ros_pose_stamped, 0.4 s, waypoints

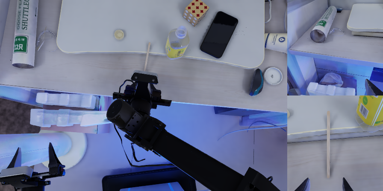R 410 -29 98, 80 -20 -56, -27 -96 -4, 36. L 244 307 135, 97 3 -23, 3 -100 1, 87. Camera 260 -8 804, 15 -2 -99, -12 -99 0
right_pose: {position: {x: 0.4101, y: -0.0292, z: 0.0982}, orientation: {x: 0.874, y: -0.130, z: 0.467, w: 0.045}}
right_gripper: {position: 0.0358}
left_pose: {position: {x: 0.2443, y: 0.3071, z: 0.1347}, orientation: {x: -0.783, y: -0.014, z: -0.622, w: 0.007}}
left_gripper: {position: 0.0874}

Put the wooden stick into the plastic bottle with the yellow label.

right_pose: {position: {x: 0.4943, y: -0.0481, z: 0.0441}, orientation: {x: 0.875, y: -0.135, z: 0.462, w: 0.049}}
right_gripper: {position: 0.0348}
left_pose: {position: {x: 0.2443, y: 0.3070, z: 0.1348}, orientation: {x: -0.783, y: -0.014, z: -0.622, w: 0.007}}
